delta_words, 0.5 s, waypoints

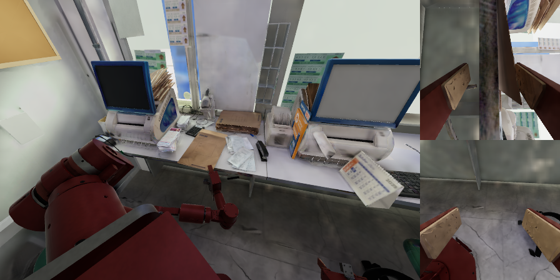R 429 713 134, 16 69 70, 98 -1 -21, 74. L -24 636 540, -24 -1 97, 1 -100 0, 52. Base. Head 48 40. Camera 626, -2 61 79, 100 4 0

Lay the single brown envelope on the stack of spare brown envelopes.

R away 1 tipaway 0 L up 10 ccw 11 close 42 B500500501 E501500
